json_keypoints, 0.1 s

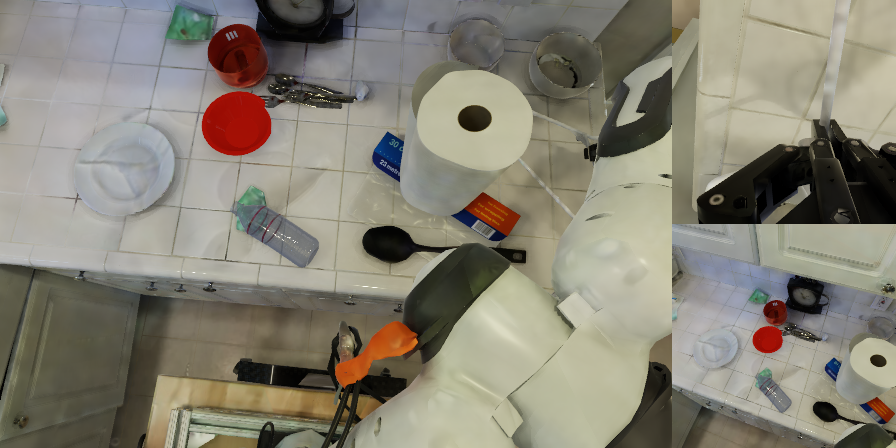R 615 -485 111, 31 14 -94, -27 96 6, 7. Camera 227 -34 860, 26 3 -97, 10 -100 0
{"arm": {"points": [577.4, -502.3, 223.5, 618.4, -498.0, 110.0, 611.2, -472.3, 111.5]}}

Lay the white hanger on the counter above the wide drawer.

{"arm": {"points": [584.7, -497.5, 188.0, 625.7, -492.4, 74.9, 619.9, -472.9, 75.5]}}
